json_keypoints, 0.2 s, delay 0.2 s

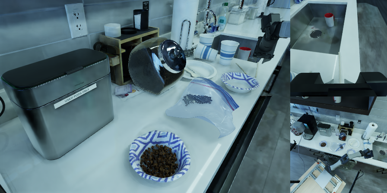R 515 -350 46, 43 -66 -62, -85 -53 -2, 28. Camera 13 565 395, 74 -39 -54, -46 -89 0
{"arm": {"points": [463.6, -270.7, 120.5, 534.9, -337.0, 46.3, 494.4, -362.2, 45.3]}}

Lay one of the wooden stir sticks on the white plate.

{"arm": {"points": [466.9, -276.6, 95.7, 535.3, -338.3, 15.1, 495.3, -364.7, 15.6]}}
